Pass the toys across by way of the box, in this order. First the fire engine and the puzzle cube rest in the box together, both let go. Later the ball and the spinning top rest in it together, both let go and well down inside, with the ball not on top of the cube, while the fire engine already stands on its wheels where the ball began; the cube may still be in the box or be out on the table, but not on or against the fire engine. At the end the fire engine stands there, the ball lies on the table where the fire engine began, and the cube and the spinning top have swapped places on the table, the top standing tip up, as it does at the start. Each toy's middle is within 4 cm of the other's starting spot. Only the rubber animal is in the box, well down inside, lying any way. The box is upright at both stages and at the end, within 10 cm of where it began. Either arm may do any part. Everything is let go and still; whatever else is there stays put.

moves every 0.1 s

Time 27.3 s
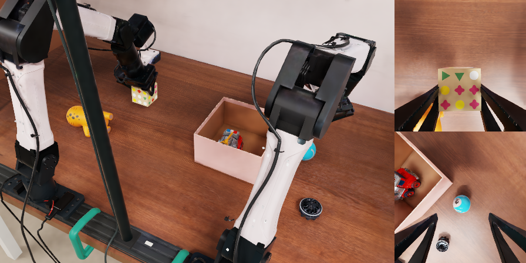C541 R569648428489594531595502530088 L458655474515593533590500457055

L530470498507497496490
L532471495506498497490
L539469491506499497490
L533473496506499497490
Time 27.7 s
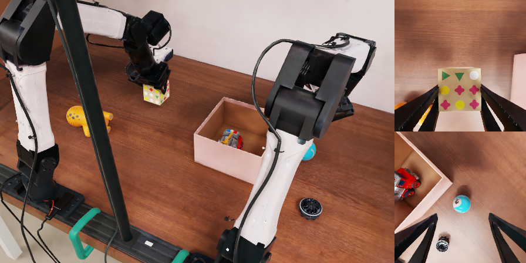C541 R569648428489594531595502530088 L467650469516592534590500456055

L531476496505498497490
L533479493504497498490
L540479490503498498490
L532484494503498498490
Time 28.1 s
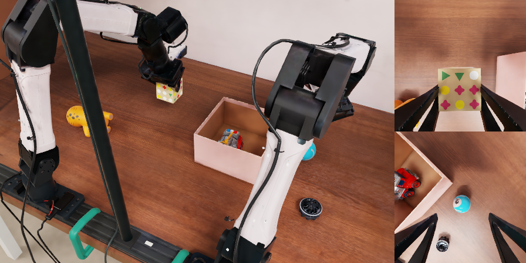C541 R569648428489594531595502530088 L477645465517592535590500456055

L531485495503498498490
L533484493503498499490
L541481489504499499490
L533484492504499498490
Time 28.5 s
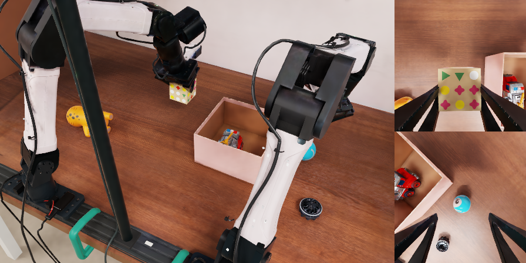C541 R569648428488594531595502530088 L487642460517592535590501455055

L532484493504498498490
L533483492503498499490
L540481490503498498490
L533485492503499497490
